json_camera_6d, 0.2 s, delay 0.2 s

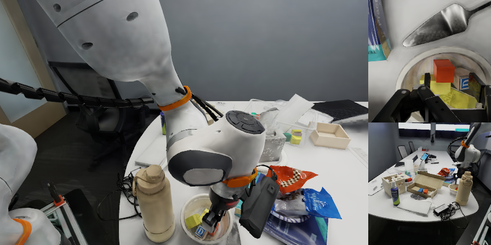R 93 275 509, -4 82 57, -64 43 -64, 55. Camera 587, -3 -85 -53
{"arm": {"position": [0.093, 0.275, 0.509], "rotation": [0.772, 0.388, -0.504, -0.635, 0.425, -0.645], "gripper": 0.055}}

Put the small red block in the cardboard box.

{"arm": {"position": [0.090, 0.296, 0.524], "rotation": [0.751, 0.406, -0.521, -0.659, 0.412, -0.629], "gripper": 0.038}}
